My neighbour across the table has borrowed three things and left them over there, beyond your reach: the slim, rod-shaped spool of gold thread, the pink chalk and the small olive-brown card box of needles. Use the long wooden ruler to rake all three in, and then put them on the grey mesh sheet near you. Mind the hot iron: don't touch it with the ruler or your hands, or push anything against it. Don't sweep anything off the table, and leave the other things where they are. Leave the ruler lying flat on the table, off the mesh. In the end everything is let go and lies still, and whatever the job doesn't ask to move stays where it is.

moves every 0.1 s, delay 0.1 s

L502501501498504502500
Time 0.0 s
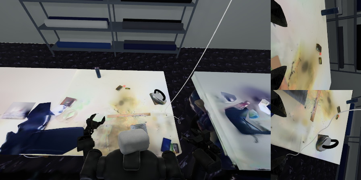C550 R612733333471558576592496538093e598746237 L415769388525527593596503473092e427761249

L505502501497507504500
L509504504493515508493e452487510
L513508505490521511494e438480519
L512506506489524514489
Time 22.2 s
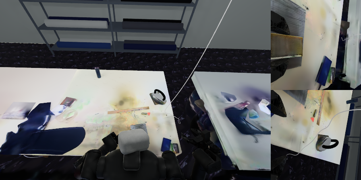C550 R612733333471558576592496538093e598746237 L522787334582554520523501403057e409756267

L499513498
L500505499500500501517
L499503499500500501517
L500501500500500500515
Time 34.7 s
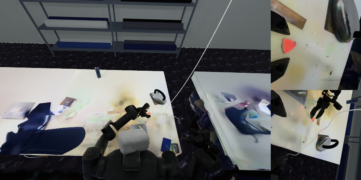C550 R612733333471558576592496538093e598746237 L548792402560573533548500412058e453733325

L495506503501500502460
L497503502500500501460
L499501500500500500460
L498502499500500500462
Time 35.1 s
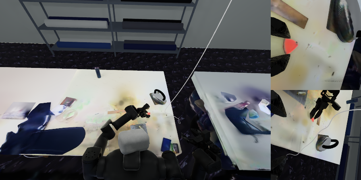C550 R612733333471558576592496538093e598746237 L547794402560573533548500412040e452732326

L498502499500500501462
L498502500500500501462
L499498500
L499494500
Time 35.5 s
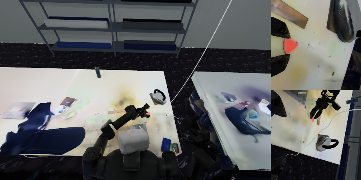C550 R612733333471558576592496538093e598746237 L547794402560573533548501412040e452732326

L500484500
L501474501
L501470503
L500473503e493486509
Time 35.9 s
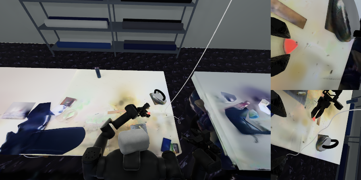C550 R612733333471558576592496538093e598746237 L547788401559574532548500412040e451730327

L500484503e494489507
L498493504
hold
hold
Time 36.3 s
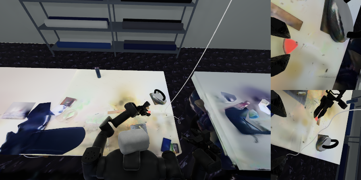C550 R612733333471558576592496538093e598746237 L547783401559574532548500412040e449728329

L494499494500501500490
L488499486500502500490
L474500469500505499490
L465499457500507499490
L456501451500507500490
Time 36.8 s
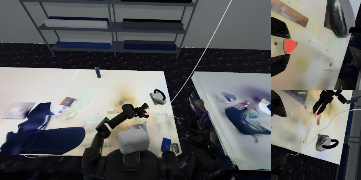C550 R612733333471558576592496538093e598746237 L540783393561574529543500410040e439731326

L457499449500508500490
L456499448500508500490
L456498448501508500490
L458500449501508500490
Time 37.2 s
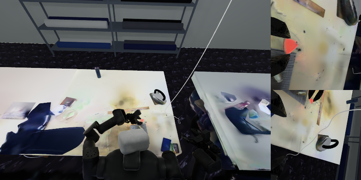C550 R612733333471558576592496538093e598746237 L523783373564574522533500406040e417735318

L460502451500508500490
L470509463500505500490
L478516475500503500490
L490521486
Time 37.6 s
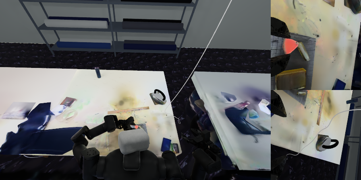C550 R612733333471558576592496538093e598746237 L509785357566573517525501403040e399733307

L496523494
L500517497
L500511498
L500504499500500500517
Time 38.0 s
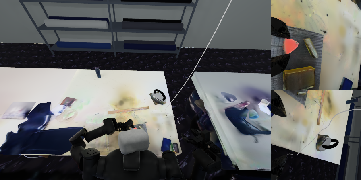C550 R612733333471558576592496538093e598746237 L507792354566573517524501403040e397734304

L500501500500500500517
L500500500500501500515
L500500500500501500507
hold
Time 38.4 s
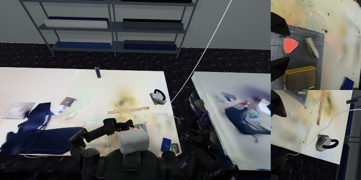C550 R612733333471558576592496538093e598746237 L507793354566574516523500403054e397734304

hold
hold
hold
hold
hold
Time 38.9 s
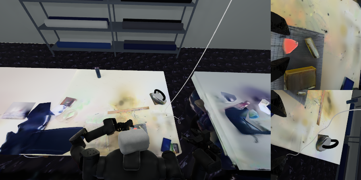C550 R612733333471558576592496538093e598746237 L507793354566574516523500403055e396733304

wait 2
L500493500
L500487500
L496473501
L491464501
L473461504501499499517
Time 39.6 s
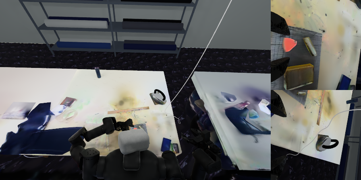C550 R612733333471558576592496538093e598746237 L506786353566574515523499403055e395731304

L458464504501499500517
L446469504501499501529
L445470503501500500521
L456479503501499500519e473473473
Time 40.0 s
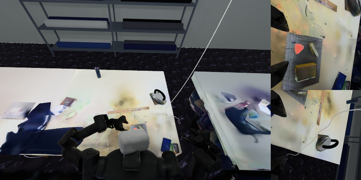C550 R612733333471558576592496538093e598746237 L490772354566573515522500403078e384721299

L469488501501499501511e484484480
L488495498500500500505
L495499500
hold
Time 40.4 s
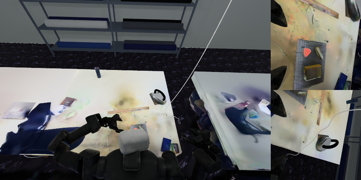C550 R612733333471558576592496538093e598746237 L479768355566573516523501403092e377713292

hold
hold
hold
hold
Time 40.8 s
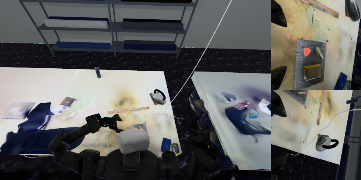C550 R612733333471558576592496538093e598746237 L479768355566573516523501403093e377713292

hold
hold
hold
hold
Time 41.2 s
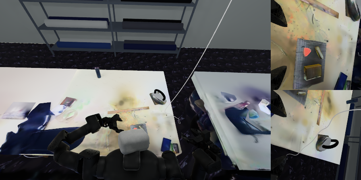C550 R612733333471558576592496538093e598746237 L479768355566573516523500403093e377713292

hold
hold
hold
hold
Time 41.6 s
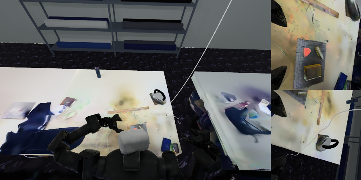C550 R612733333471558576592496538093e598746237 L479768355566573516523500403093e377713292

done
